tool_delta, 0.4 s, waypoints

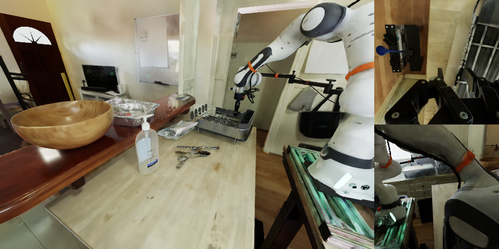R 399 364 997, -1 100 0, -37 0 -93, 38. Camera 464, 2 43 90, 100 -4 0

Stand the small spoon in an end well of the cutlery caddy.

R501520407500500500500
